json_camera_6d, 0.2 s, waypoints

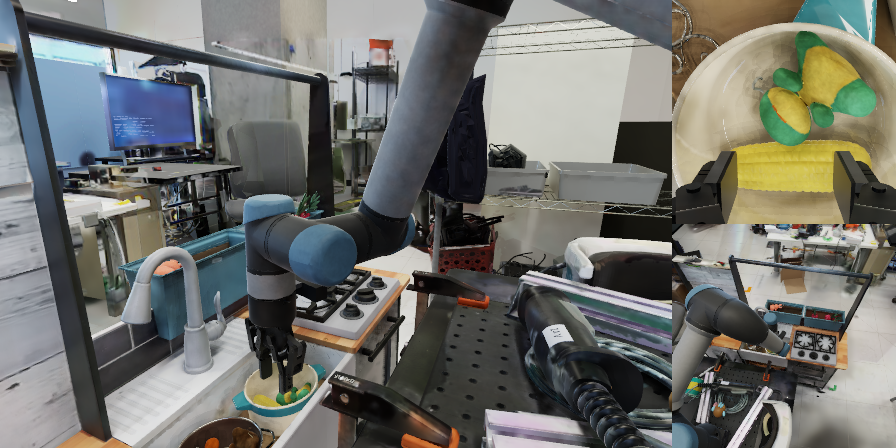R -101 254 652, 0 97 25, 71 18 -68, 46. Camera 502, 0 -97 -25
{"arm": {"position": [-0.101, 0.254, 0.652], "rotation": [0.705, -0.172, 0.688, 0.709, 0.178, -0.682], "gripper": 0.046}}

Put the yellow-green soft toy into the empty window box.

{"arm": {"position": [-0.097, 0.255, 0.653], "rotation": [0.785, -0.209, 0.583, 0.618, 0.199, -0.761], "gripper": 0.041}}
